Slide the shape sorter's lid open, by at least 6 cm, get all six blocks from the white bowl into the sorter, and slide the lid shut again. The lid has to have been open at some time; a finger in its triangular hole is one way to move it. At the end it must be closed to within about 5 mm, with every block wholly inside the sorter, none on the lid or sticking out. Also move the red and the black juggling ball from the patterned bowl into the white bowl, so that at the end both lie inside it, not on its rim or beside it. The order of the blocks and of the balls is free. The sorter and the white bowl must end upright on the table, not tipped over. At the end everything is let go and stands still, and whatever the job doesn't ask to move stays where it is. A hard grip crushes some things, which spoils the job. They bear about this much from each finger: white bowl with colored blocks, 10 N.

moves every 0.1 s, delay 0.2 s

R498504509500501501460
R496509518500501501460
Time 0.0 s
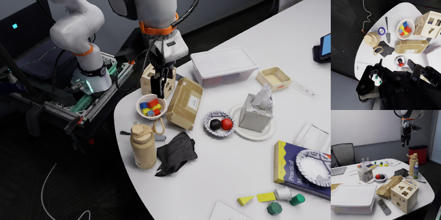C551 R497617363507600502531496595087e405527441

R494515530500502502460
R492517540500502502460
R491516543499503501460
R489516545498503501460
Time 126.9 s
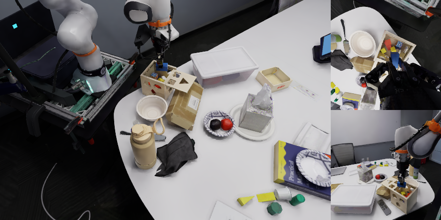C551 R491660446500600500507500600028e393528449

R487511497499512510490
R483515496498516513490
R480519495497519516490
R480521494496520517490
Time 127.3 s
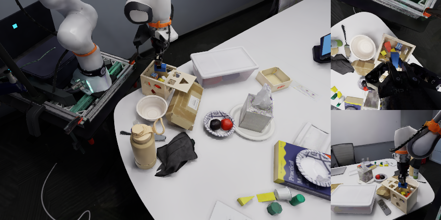C551 R488661446494600500517501599028e396527449

R482521494496519517490
R484520495496518516490
R489524496497513512490
R493529497498508508490
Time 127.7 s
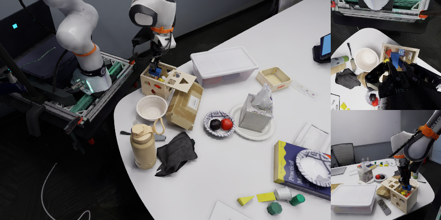C551 R482667445479598498535509593028e404527450

R496533498499504505490
R500536498500502502490
R502528499
R503519499
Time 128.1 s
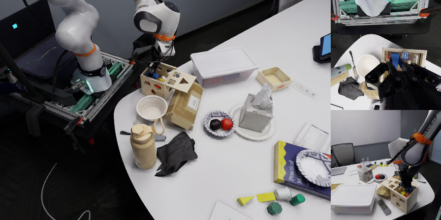C551 R479673445472596498540514591028e412527449

R503509499
R504503499
R504501498500501499514
R503500498500501499507
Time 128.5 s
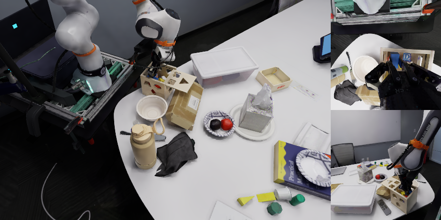C551 R479679445471596498540514591028e419527448

R502499498500501499507
R501497498
R500487498
R500477498
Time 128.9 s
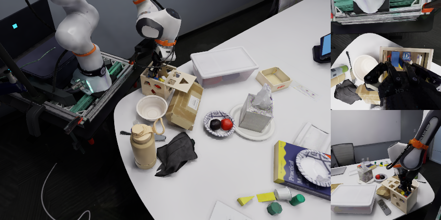C551 R480678445472596498540514590035e418527448

R499463498
R498452499500500498500
R504456497501500496465
R509464496502500495465
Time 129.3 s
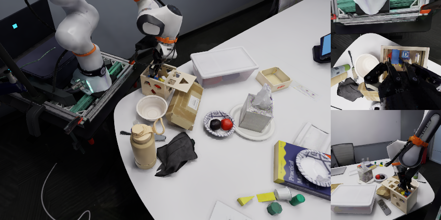C551 R481673444471596497541515590035e415527448

R520479492503500494469
R529490488503500495479
R532497486504500496489
R539502484504500495500
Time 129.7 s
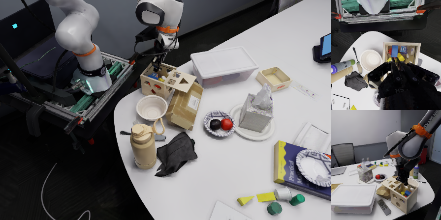C551 R487663442478597496542513590001e407526450

R544506482503499495500
R548508480503499494500
R537509484502499496500
R538509483502499496500
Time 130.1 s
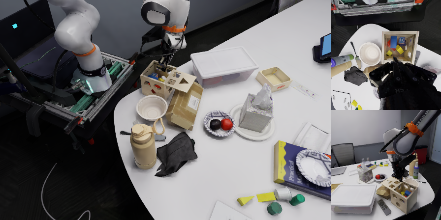C551 R498661438483599498544510589000e412527448

R541509481502498495500
R547507479502498494500
R537507482502498495500
R539508481501498496500
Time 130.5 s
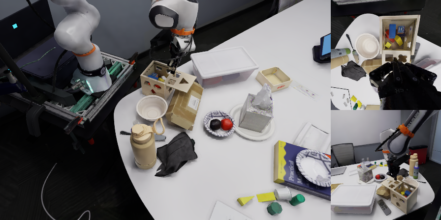C551 R509662434488599498545507589000e420528446

R539508482501498495500
R540507482501498495500
R537507482502498495500
R532508483501498496500
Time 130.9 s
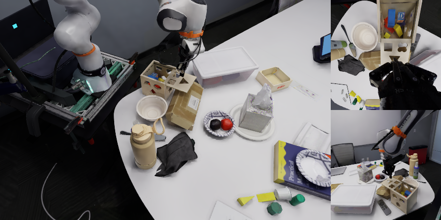C551 R519662431492600499545505589000e427529444

R527508485501498496500
R523508488501498497500
R519507489501498497500
R516507490501498497500
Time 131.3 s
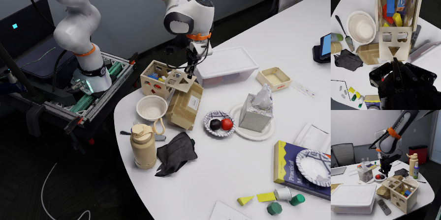C551 R527663427495600499545503589000e433531442

R514506490501498497500
R513506491501498498500
R513506491501498498500
R512506491501498498500
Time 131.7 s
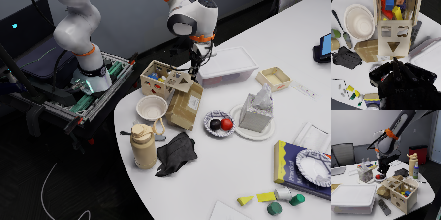C551 R531664426497600499545502589000e435532441

R509506492
R506506493
R504505494
R503505494
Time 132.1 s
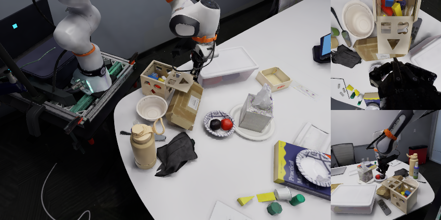C551 R533664425497600499545502589000e437533441

R502504495
R502503497
hold
R501500502
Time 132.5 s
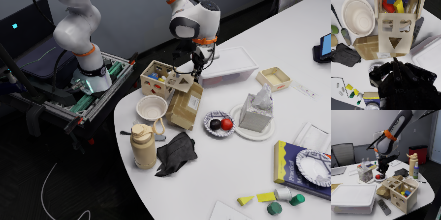C551 R533665424498600499544501590000e438533440

R500499503
R500499503
R500499503
R500499503
R500499503
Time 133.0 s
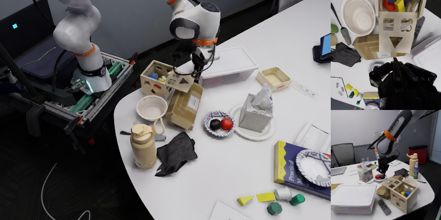C551 R534665423498600499544501590000e438533440

R500499502
R499499502
R499499502
hold
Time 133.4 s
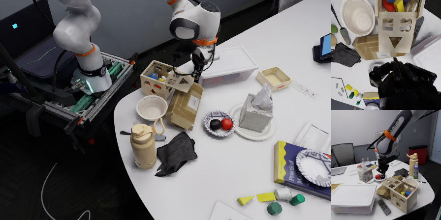C551 R534665424498600500544501590000e439533440

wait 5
R504508498
R509517496500501499500
R509527496
R508535496
R499532499
R491525502
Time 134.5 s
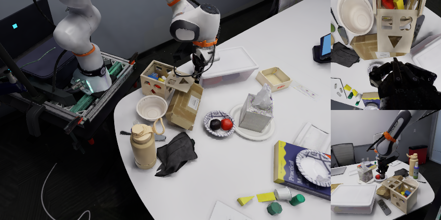C551 R535669424500600500544500590000e440534439

R478514509
R466506515
R467500515
R461496518
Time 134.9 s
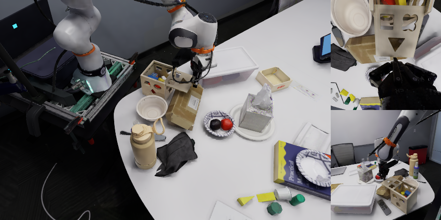C551 R533675425499600501543500590000e443535439

R457493519
R460494518
R461494517
R465494515
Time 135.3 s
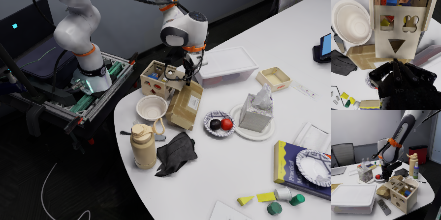C551 R522676430498600501543500590000e437533441

R470495513
R474495512
R477496510
R480496509
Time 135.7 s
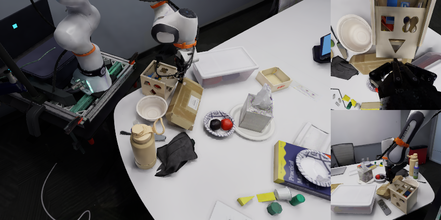C551 R514675434498600501543500590000e431530443

R483497508
R485497507
R486497507
R487497507
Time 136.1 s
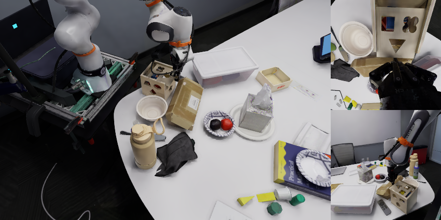C551 R510674436499600501543500590000e427529444

R487497507
R489498506
R492498505
R494498504
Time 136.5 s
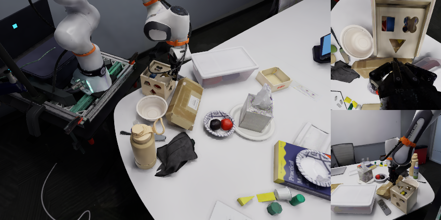C551 R508674437498600501543500590000e425529445

R495498503
R496498503
R496498503
R496498503
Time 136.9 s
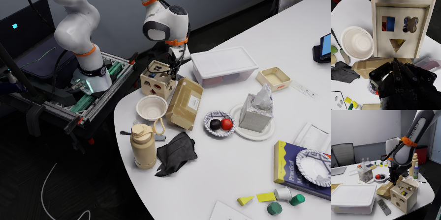C551 R507674437499600500543500590000e424528445

R497499502
R499499501
hold
hold
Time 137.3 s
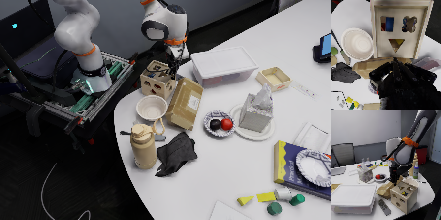C551 R507674438500600500545500590000e423528446

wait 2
R505494496
R512487492
R521485480500496500540
R529484469500493501540
R528487465500492502540
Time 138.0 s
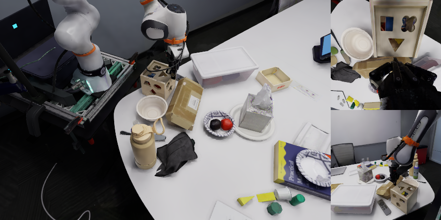C551 R508672437501600500544500590004e422528445

R530493459500491503540
R532500456500489503540
R535505453500488503535
R528508461500490504525
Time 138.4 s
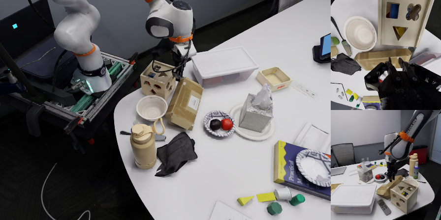C551 R516667430503600500538499593042e424528444

R530509460500490504516
R532509459500489504506
R536508454500488504500
R529508460500491504500
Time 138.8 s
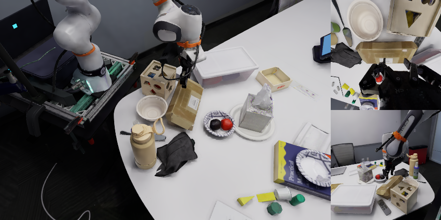C551 R524667421503600500530499595067e431530441

R529512459500491504500
R530516458500490504500
R534519455500488504500
R527517461500490504500
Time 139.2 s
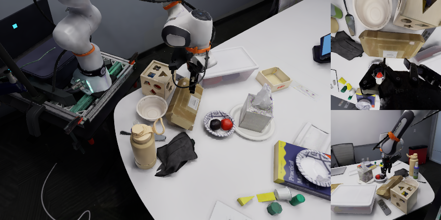C551 R532668413503600500522499598067e438533438

R528520459500490504500
R529521458500490504500
R533523454500488503500
R526520460500491503500
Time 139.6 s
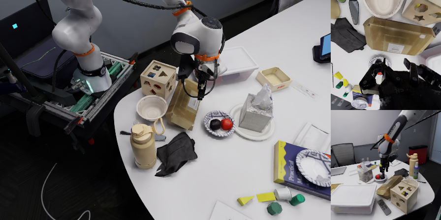C551 R539671405502600500514499599067e446538434

R527522458500490504500
R527523458500490504500
R529522457500489503500
R524520461500491503500
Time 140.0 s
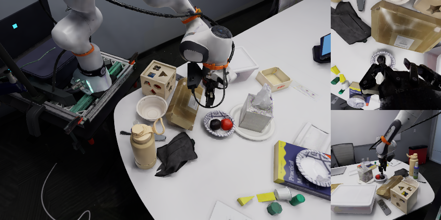C551 R547674397502600500505500600067e452543430

R520522465500492503500
R516522469500493504500
R514522472500493504500
R512521474500494503500
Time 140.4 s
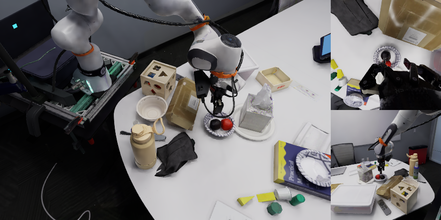C551 R553677391503600500499500600067e458548426

R510519475500494503500
R506516478500495503500
R503516480500496503500
R501517482500497503500
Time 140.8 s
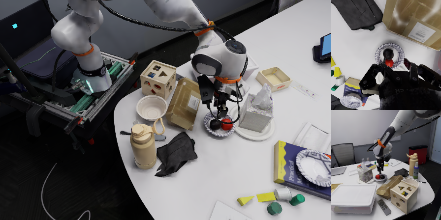C551 R556680388502600501496500600067e461552424

R500519484500498503500
R500520484500498503500
R501518484499498503500
R501515484499498503500
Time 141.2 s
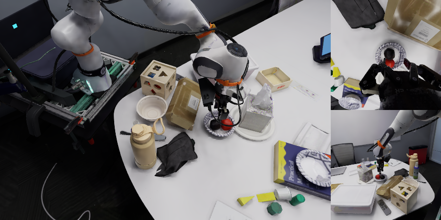C551 R557682387502600501495499600067e462553423

R501513484499498502500
R500511484499498502500
R500511484499498502500
R500510484499498502500
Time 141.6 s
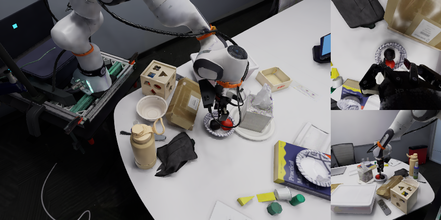C551 R557684387501600501495499600067e463555423

R499510485499497502500
R499508489499498502500
R499504494
hold
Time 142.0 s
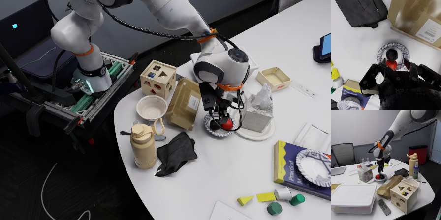C551 R557686383501600500494500600067e464556421

R500498502
R499497503
R499497503
R499498503
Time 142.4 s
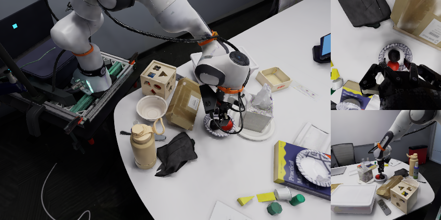C551 R557687382500600500493500600067e465558421

R499498503
R499498503
R498498502
R498498501
R498498500
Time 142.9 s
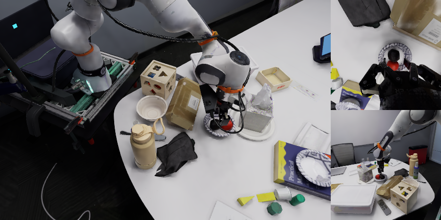C551 R558687383500600500493500600067e465558421

R497498500
R497498500
R497499500
R497499500
R497500500
R498500500
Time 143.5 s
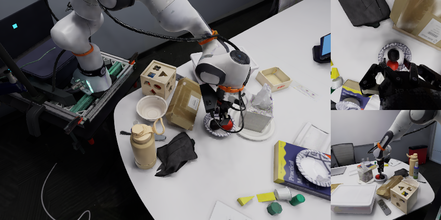C551 R558686383500600500493500600067e465557421

hold
hold
hold
hold
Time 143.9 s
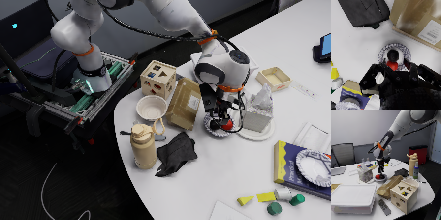C551 R557686383499600500493500600067e465557421

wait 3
R501502500500497500500
R502503501500493500500
R502506501500487500500
R502509501501482500500
R503514501501483500500
R504518501501485499500
R505524500501490499500
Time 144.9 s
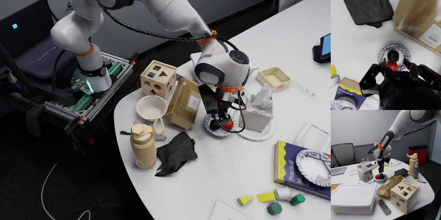C551 R556687383499600500481500598067e465557421

R506529499501493499500
R508531498500495498500
R509531498500496497500
R511530497500497497500
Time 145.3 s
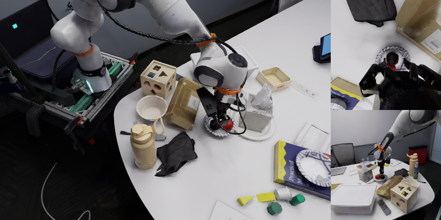C551 R555692384497600500475499597067e466559420

R511529497500497497500
R511520497500497497500
R512513496500497497500
R512508496500497497460
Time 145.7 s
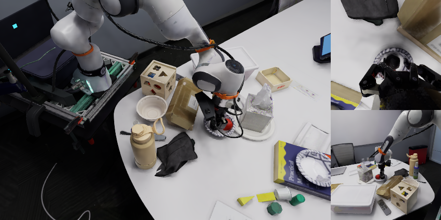C551 R554698384497600500475499597067e468561419

R513506496500497497460
R512506496500497498460
R511507497500497498460
R511507497501498498460
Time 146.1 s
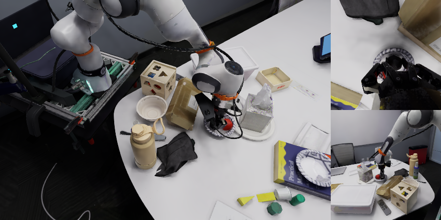C551 R555698384498600500475500597043e468562419

R510507497501498498460
R509507497501499498460
R508507498500499498460
R506507499
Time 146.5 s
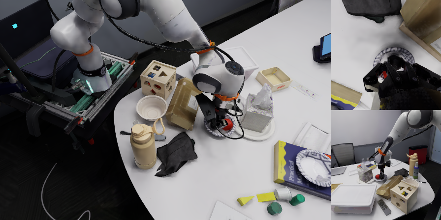C551 R556698384499600500473499596041e468563418

R506507499
R506506499
R506506499
R503496499
R500486499
R495471499
R490457500
R481439504
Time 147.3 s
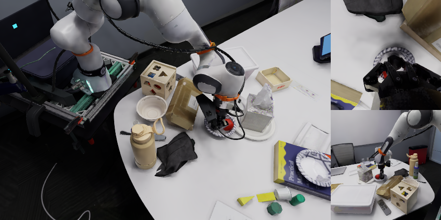C551 R557698383499600500472500596041e467562418

R471427509
R459422516
R461440516502500503490
R455443519502500503490
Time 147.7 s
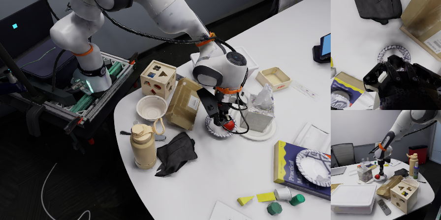C551 R556682382502600498472502596041e461554420

R449457520502501503490
R443465522503501502490
R440470523503501502490
R437477523503501502490
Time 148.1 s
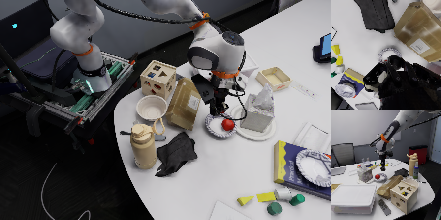C551 R549670384501600498472503596041e453545424

R436483524503501501490
R436488525503501500490
R450491521503501499490
R452492520502501498490
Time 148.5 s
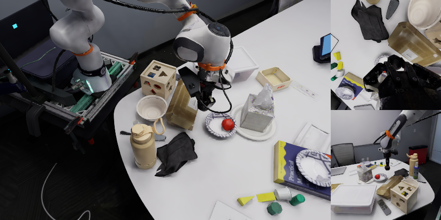C551 R532665387498600498471501596041e442537429

R451492519502501498490
R447493519502502497490
R456492516502502497490
R455494516501502497490
